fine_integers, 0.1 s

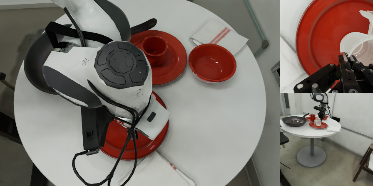R 684 -156 85, 0 10 -100, -9 99 10, 4. Camera 694 -344 640, 4 45 -89, 100 -7 1
68406,-15578,8452,-1462,31340,1549,402

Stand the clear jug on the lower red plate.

68225,-15838,8441,-1464,31396,1498,0
